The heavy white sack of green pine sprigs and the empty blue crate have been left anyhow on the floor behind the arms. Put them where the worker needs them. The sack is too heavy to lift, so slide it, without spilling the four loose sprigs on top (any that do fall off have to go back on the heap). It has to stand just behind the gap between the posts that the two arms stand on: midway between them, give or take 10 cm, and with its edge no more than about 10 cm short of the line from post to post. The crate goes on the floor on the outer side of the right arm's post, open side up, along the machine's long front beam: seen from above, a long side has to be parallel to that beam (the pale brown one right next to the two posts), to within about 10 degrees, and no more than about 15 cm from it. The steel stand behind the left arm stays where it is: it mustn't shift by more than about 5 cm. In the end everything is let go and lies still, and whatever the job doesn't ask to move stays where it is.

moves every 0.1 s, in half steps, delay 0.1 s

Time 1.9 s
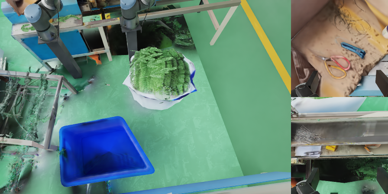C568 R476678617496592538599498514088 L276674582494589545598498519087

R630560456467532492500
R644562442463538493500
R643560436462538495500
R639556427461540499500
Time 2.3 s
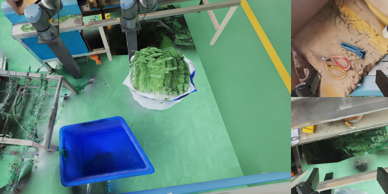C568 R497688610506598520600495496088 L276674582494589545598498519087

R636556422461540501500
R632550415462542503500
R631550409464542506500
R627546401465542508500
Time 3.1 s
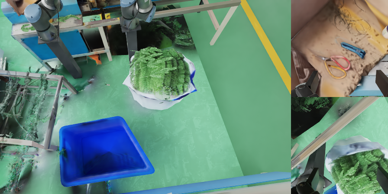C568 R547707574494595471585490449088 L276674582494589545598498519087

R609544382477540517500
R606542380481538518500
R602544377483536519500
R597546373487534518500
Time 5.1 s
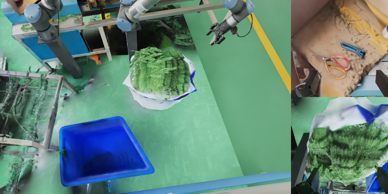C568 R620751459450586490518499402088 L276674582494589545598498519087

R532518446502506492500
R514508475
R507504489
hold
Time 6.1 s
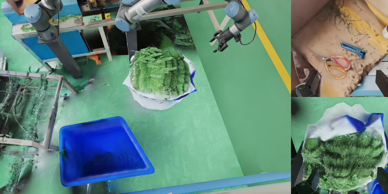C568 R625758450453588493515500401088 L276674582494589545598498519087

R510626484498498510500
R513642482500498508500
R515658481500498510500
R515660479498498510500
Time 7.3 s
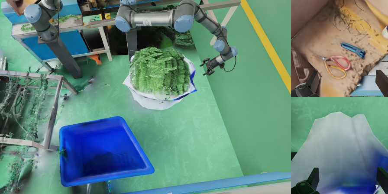C568 R629837444443582490518500402088 L276674582494589545598498519087

R476600496
R474590496
R468574496
R468570496
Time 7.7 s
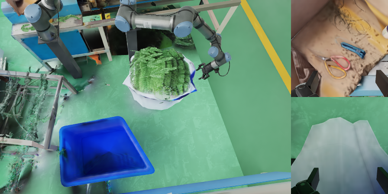C568 R625852444444582490518500402088 L276674582494589545598498519087

R472556497
R476548496
R486526499
R492512498
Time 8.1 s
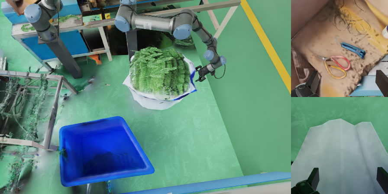C568 R620861443444582490518500402088 L276674582494589545598498519087

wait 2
R496500499
R496500499
R494500501
R498496500
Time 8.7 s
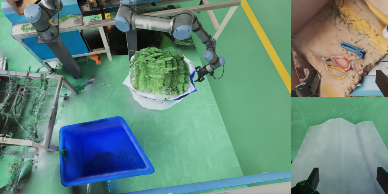C568 R619863443443582490518500402088 L276674582494589545598498519087

R498496500
R499496498
R499496498
R498496500
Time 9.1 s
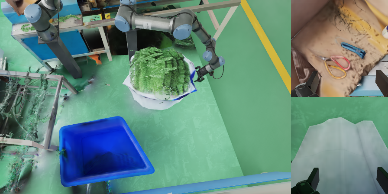C568 R618863443443582490518500402088 L276674582494589545598498519087

R498496500
R498496500
R498496500
R498496500
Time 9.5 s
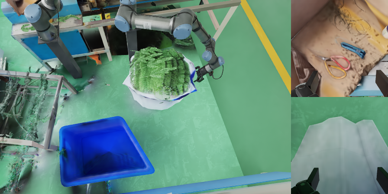C568 R617863443443582490518500402088 L276674582494589545598498519087

R498498500
R498496500
R498496500
R496496499
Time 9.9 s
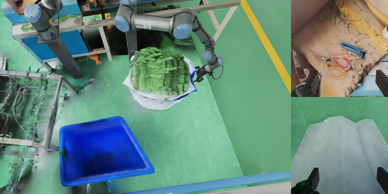C568 R616863443443582490518500402088 L276674582494589545598498519087

R496498499
R498496500
R498496500
R499496498
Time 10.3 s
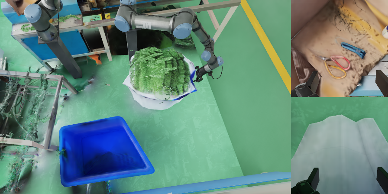C568 R615863443443582490518500402088 L276674582494589545598498519087

R497498497
R498496500
R498496500
R498496500
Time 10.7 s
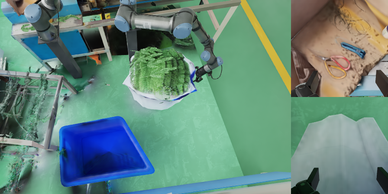C568 R614863443443582490518500402088 L276674582494589545598498519087

R498496500
R498496500
R498496500
R498496500
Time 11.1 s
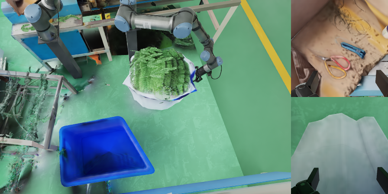C568 R613863443443582490518500402088 L276674582494589545598498519087

R496496499
R498496500
R499498498
R499496498
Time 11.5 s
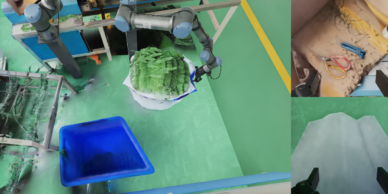C568 R612863443443582490518500402088 L276674582494589545598498519087

R496496499
R496496499
R498496500
R498496500
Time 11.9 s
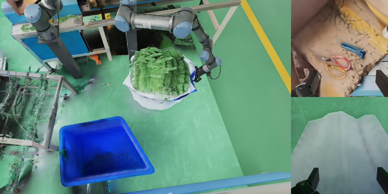C568 R611863443443582490518500402088 L276674582494589545598498519087

R498496500
R498498500
R498498500
R498498500
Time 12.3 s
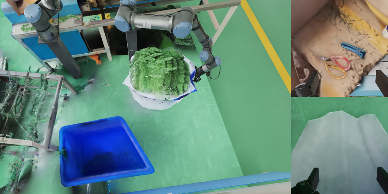C568 R610863443443582490518500402088 L276674582494589545598498519087

R499496498
R499496498
R496496499
R496496499
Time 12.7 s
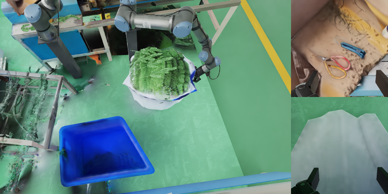C568 R610863442443582490518500402088 L276674582494589545598498519087

R498496500
R498496500
R498496500
R496496499
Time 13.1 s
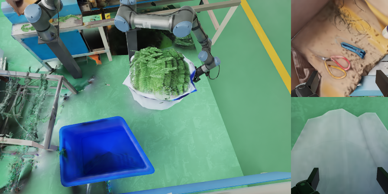C568 R609863443443582490518500402088 L276674582494589545598498519087

R499496498
R498496500
R498498500
R498498500
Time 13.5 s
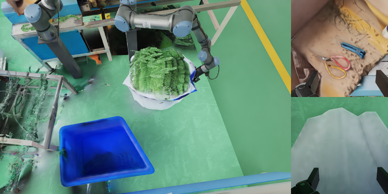C568 R608863442443582490518500402088 L276674582494589545598498519087

R498498500
R498496500
R496496499
R499496498
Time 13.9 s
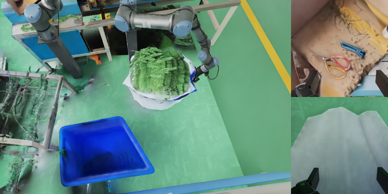C568 R607863442443582490518500402088 L276674582494589545598498519087

R498496500
R496496499
R500500500
R500500500
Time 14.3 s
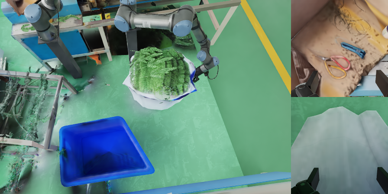C568 R606862442444582490518500402088 L276674582494589545598498519087

hold
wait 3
R496500501
R490500500
R482500500
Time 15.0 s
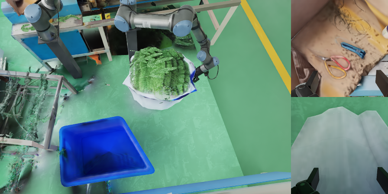C568 R606863442444582490518500402088 L276674582494589545598498519087

R478500499
R467500498
R459502498
R451502498
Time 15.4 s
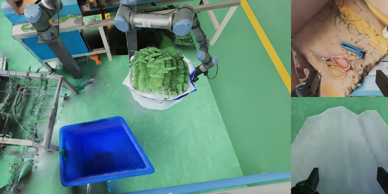C568 R604862442445583489518499402088 L276674582494589545598498519087

R451504498
R465504500
R467502498
R463502499
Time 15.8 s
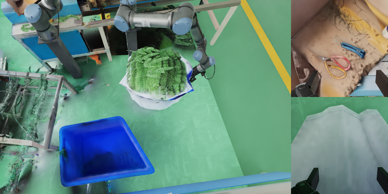C568 R599862442445583489518499402088 L276674582494589545598498519087

R465502500
R461504499
R463504499
R467502500
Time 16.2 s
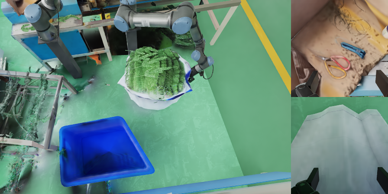C568 R595862442445583489518499402088 L276674582494589545598498519087

R461502499
R461502499
R467502500
R463502499
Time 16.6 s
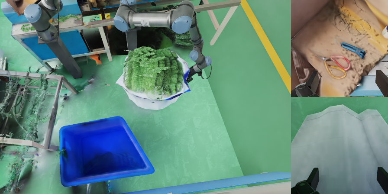C568 R591862442445583489518499402088 L276674582494589545598498519087

R463502499
R467502500
R461502499
R463502499
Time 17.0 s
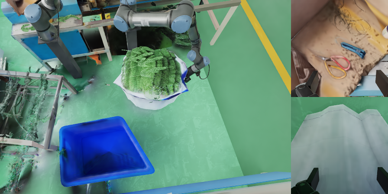C568 R587862441445583489518499402088 L276674582494589545598498519087

R467502500
R461502499
R463502499
R467502500
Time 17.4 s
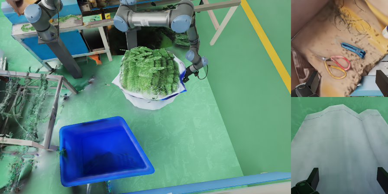C568 R583862441445583489518499402088 L276674582494589545598498519087

R461502499
R463502499
R467500500
R461502499
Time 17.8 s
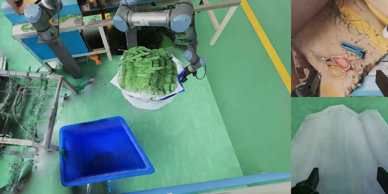C568 R578862441445583489518499402088 L276674582494589545598498519087

R463502499
R467500498
R461500499
R463500499
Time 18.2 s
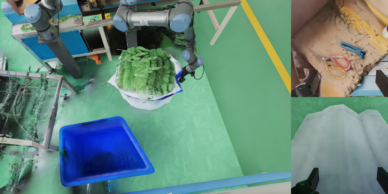C568 R574862441445583490518500402088 L276674582494589545598498519087

R467500500
R463502499
R463502499
R467500500
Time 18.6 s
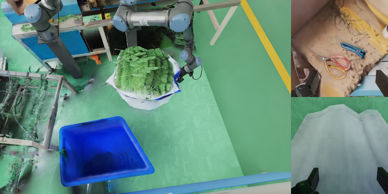C568 R570862441445583490518499402088 L276674582494589545598498519087

R461500499
R463502499
R469500499
R463502499
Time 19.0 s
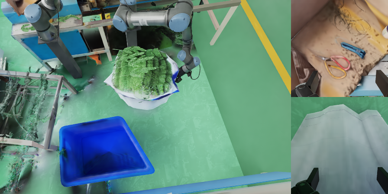C568 R566862441445583490518499402088 L276674582494589545598498519087

R461500499
R465500500
R461500501
R463502501
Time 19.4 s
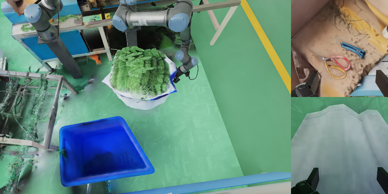C568 R562862440444583490518499402088 L276674582494589545598498519087

R469500501
R463500499
R463500499
R467500500
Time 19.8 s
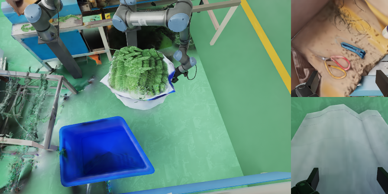C568 R558862440445583490518499402088 L276674582494589545598498519087

R461502499
R463502501
R467500500
R463500501
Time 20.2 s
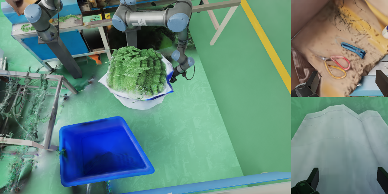C568 R554862440445583489518499402088 L276674582494589545598498519087

R467500500
R467500500
R465500500
R467500500
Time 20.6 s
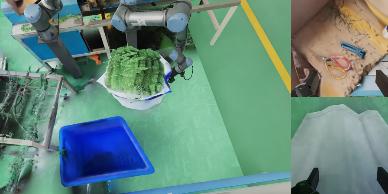C568 R550862440445583490518499402088 L276674582494589545598498519087

R471500501
R473500502
R477500501
R477500501
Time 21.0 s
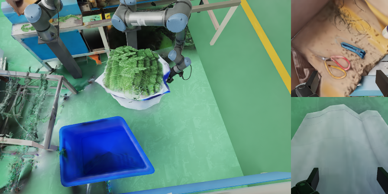C568 R547862440445583490518499402088 L276674582494589545598498519087

R477500501
R475500500
R475500500
R477500501
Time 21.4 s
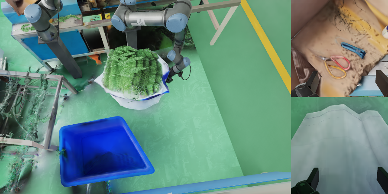C568 R546862440445583490518499402088 L276674582494589545598498519087

R479500501
R481500502
R479500501
R479500501
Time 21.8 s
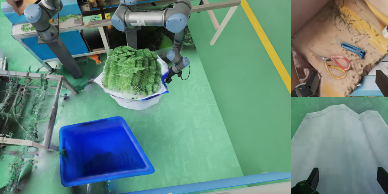C568 R544862439445583490518499402088 L276674582494589545598498519087

R479500501
R481500502
R481500502
R481500502
